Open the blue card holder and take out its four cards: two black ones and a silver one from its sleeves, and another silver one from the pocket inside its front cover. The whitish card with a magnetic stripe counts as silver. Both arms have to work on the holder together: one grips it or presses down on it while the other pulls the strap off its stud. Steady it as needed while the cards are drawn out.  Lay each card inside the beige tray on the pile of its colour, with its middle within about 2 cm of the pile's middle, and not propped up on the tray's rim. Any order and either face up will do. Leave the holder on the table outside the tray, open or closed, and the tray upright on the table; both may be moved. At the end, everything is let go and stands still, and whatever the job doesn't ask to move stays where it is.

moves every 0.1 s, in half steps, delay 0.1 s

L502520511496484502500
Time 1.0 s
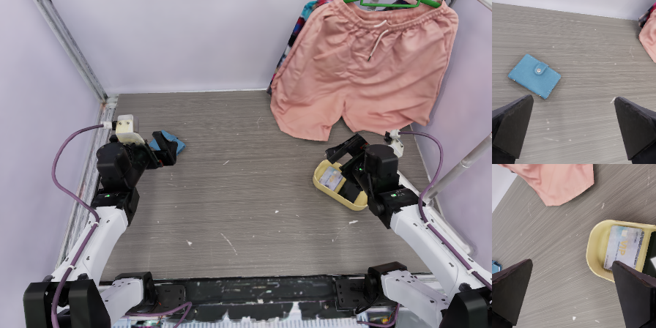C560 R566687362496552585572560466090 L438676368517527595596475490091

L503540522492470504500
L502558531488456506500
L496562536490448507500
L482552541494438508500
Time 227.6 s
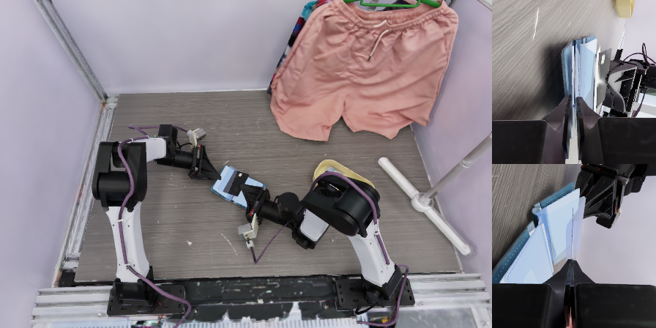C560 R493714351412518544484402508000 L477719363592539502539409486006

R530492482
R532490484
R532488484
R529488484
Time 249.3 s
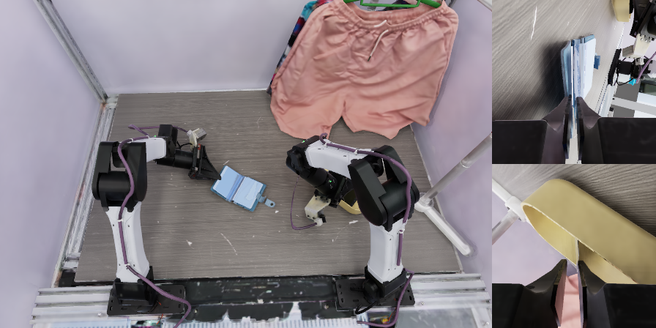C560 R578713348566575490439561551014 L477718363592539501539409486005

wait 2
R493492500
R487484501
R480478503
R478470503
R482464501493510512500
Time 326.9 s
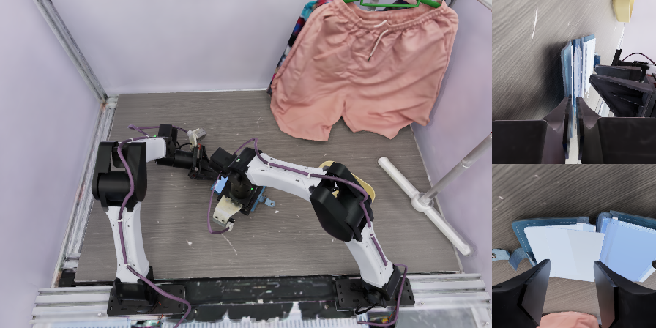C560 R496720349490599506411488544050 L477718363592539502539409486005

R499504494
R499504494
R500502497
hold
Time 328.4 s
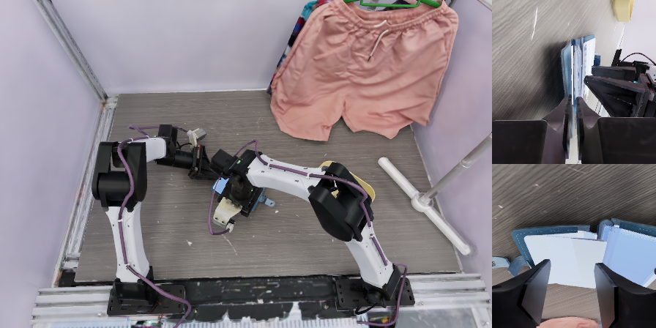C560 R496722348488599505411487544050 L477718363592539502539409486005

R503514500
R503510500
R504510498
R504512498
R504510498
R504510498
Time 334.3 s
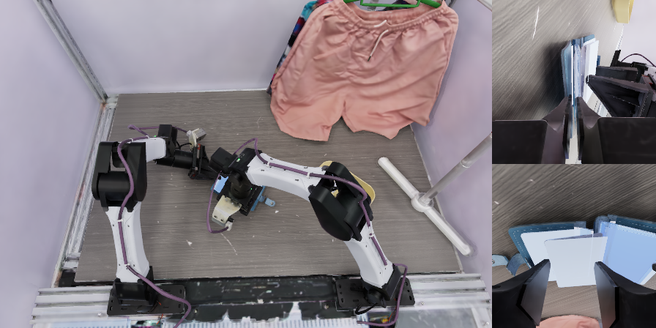C560 R495720349488599506412486546051 L477718363592539502539409488005

R492496504
R493504502
R494504501
R494504501
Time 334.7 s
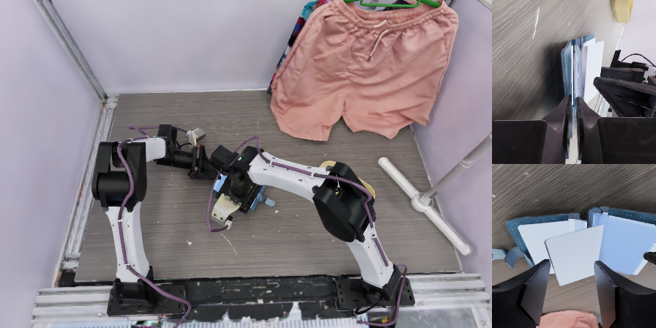C560 R495718350486599507412484545051 L477718363592539502539409487005

R496506502
R496506502
R497508500
R500510500
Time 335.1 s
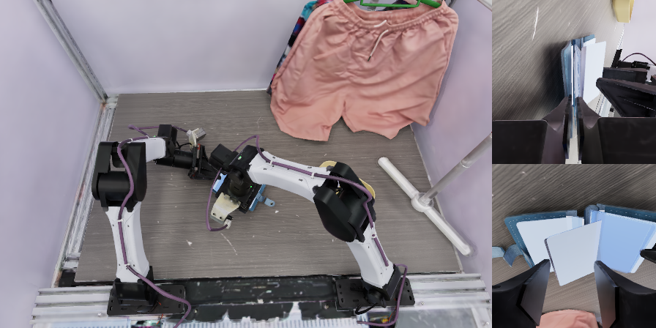C560 R494717350485599507412484545051 L477718363592539502539409486005

R500514500
R501514498
R493508502504500505500
R485500507508498513500
R477494511511498523500
R469482515515498531500
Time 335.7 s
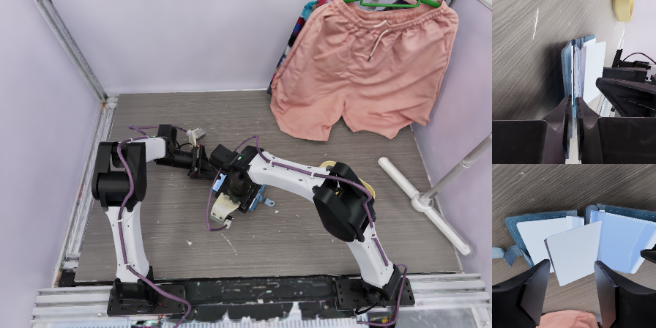C560 R494719350485599507413484546051 L477719363592539502539409485005

R460466520518498536500
R452446525520498540500
R448436527521498543500
R445434527521498545500
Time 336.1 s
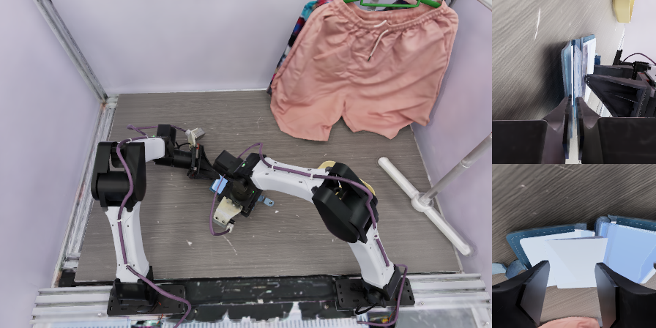C560 R495723350481598510413479545051 L476718363592539503539409485005

R436430530523498549500 L504500498
R427426536525498553500 L504500498
R427426536525496551500 L504500498
R419424540525496553500 L504500498
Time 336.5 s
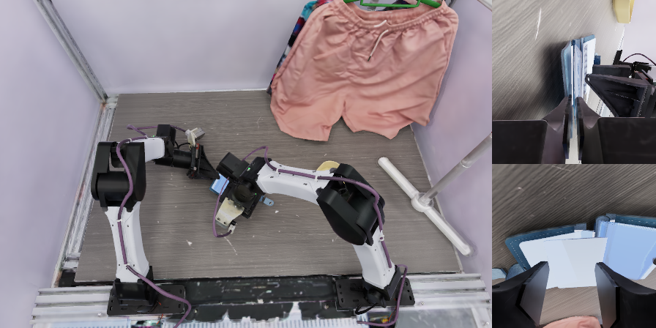C560 R495723350476596513415473545052 L476718363592539503539409485005

R415424542527496555500 L504500498
R408426544526494556500 L504500498
R408426544526494556500 L504500498
R403426548526494556500 L504500498
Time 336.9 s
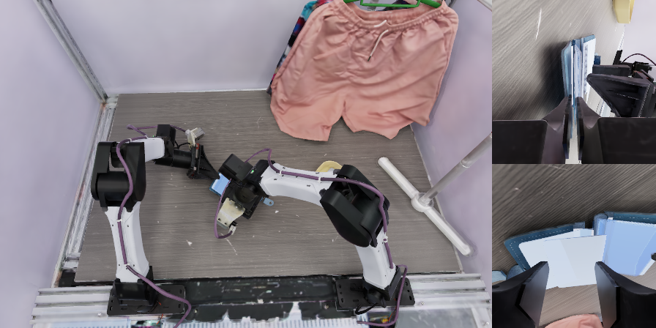C560 R495723350473595516417469546052 L476718363592539503539409485005

R397426549527492557500 L505500496
R395426549527492557500 L505500496
R396426548527492555500 L506500495
R399428547527490555500 L508500493
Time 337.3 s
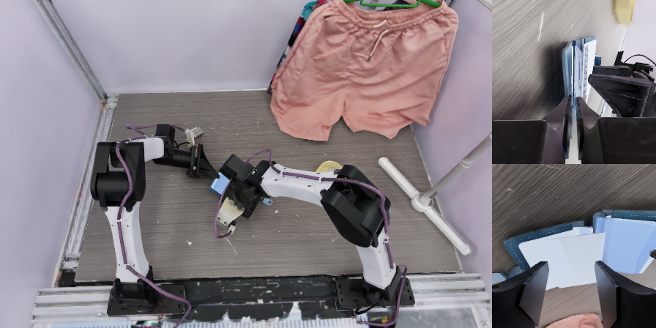C560 R494723351471594517418466546052 L476719364592539504539409485005

R399426547525490553500 L508500493
R399428547525490553500 L509500492
R400426546525490553500 L509500492
R400428546527490552500 L509500492
R400428546527490552500 L509500492
R400428546527490552500 L509500492
R400428546527490552500 L509500492
R400428546527490552500 L509500492
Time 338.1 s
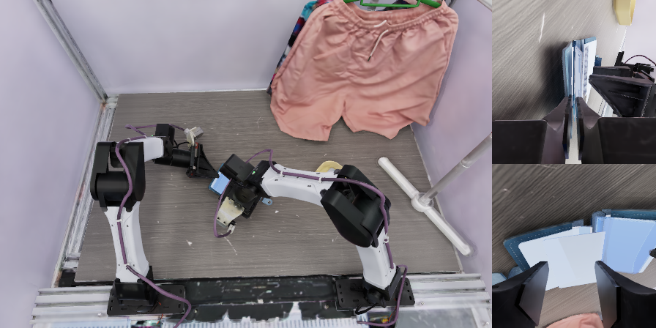C560 R494723351470594517419465547052 L475719365592539504539409484005

R401428544525488551500 L510500490
R401428544525488551500 L510500490494502498495
R401428544525488551500 L511500488494502498495
R402428542525488551500 L511500488494502498495
R402428542525488551500 L511500488494502498495
R402428542525488551500 L511500488494502498495
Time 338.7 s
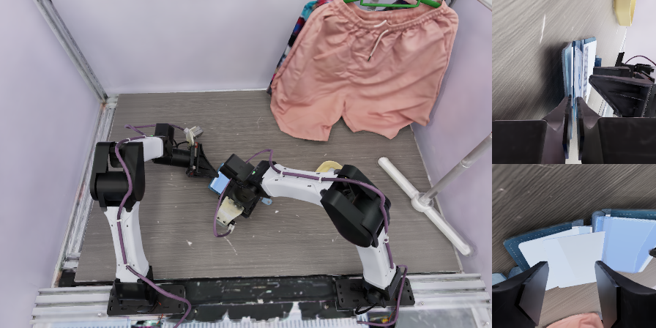C560 R493723351469594518419465547052 L475718365592539505539410484005

R402428542525488551500 L512500487494502498495
R403428541525488551500 L512500487494504498495
R403428541523488549500 L512500487494504498495
R403428541523488549500 L512500487494504498495
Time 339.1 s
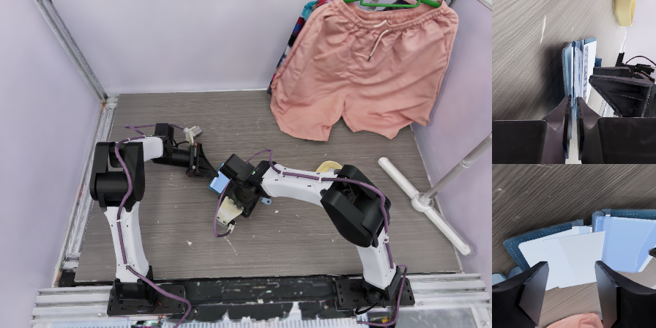C560 R493723352469593518419464547052 L475718365592539505540410484005

R403428541523488549500 L512500487494504498495
R403428541523488549500 L512500487494504498495
R404428539523488549500 L512502484494504498495
R404430539525488548500 L513502482492504497495
R406430537523488547500 L513502482492504497495
R406430537523488547500 L513502482492504497495
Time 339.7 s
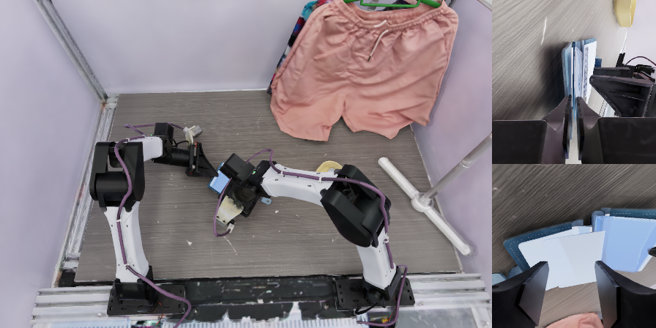C560 R493722352468593519419463547052 L475718366592539505540410483005

R406430537523488547500 L513502482492504497495
R406430537523488547500 L513502482492504497495
R406430537523488547500 L513502482492504497495
R406430537523488547500 L513502482492504497495
R406430537523488547500 L513502482492504497495
R406430537523488547500 L513502482492504497495
R406430537523488547500 L513502482492504497495
R500500500500500500500 L513502482492504497495
L513502482492504497495
L513502482492504497495
R496498502 L513502482492504497495
R497494498502496501500 L513502482492504497495
R499490494500492500500 L513502482492504497495
R499488492500490500500 L513502482492504497495
R499484487500486500500 L513502482492504497495
R501480488499488502500 L513502482492504497495
R501474488499488502500 L513502482492504497495
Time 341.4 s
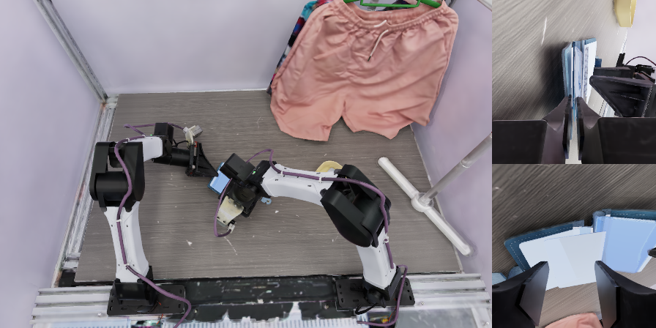C560 R493722352469593518419464545052 L475718366592539506540410483005

R504470488499490502500 L513502482492504497495
R504464488499492502500 L513502482492504497495
R503460490498494503500 L513502482492504497495
R503456490498494503500 L512502484492504497495
